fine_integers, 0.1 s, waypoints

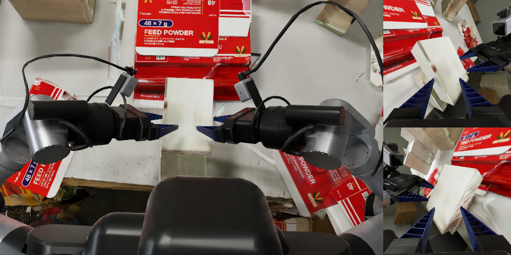R 292 -39 199, 21 78 -59, 47 -61 -64, 67. L 293 60 198, 23 -78 -59, -46 -62 64, 67. Camera 137 -4 992, 18 1 -98, 3 -100 0
29239,-3941,19934,-22051,-4396,-5106,6709,29336,5994,19808,22115,-4239,5219,6677

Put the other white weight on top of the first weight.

26086,-2682,18530,-21792,-4426,-5266,6386,26138,5933,18315,21762,-4268,5245,6416
